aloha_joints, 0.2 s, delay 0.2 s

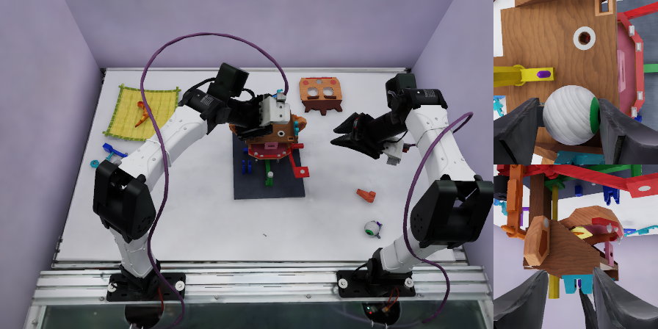R joints -3 92 85 -72 -28 109, 337 -206 203, 17 47 -87, -95 33 -1, 33. L joints -34 102 96 -41 29 54, 364 -5 219, 22 -74 -64, -94 1 -34, 43. Camera -164 54 954, 49 -2 -87, -2 -100 1
[-0.591, 1.778, 1.680, -0.709, 0.511, 0.943, 0.53, -0.045, 1.604, 1.490, -1.263, -0.497, 1.904, 0.40]

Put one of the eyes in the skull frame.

[-0.591, 1.770, 1.630, -0.663, 0.511, 0.945, 0.00, -0.045, 1.604, 1.490, -1.263, -0.497, 1.904, 0.41]
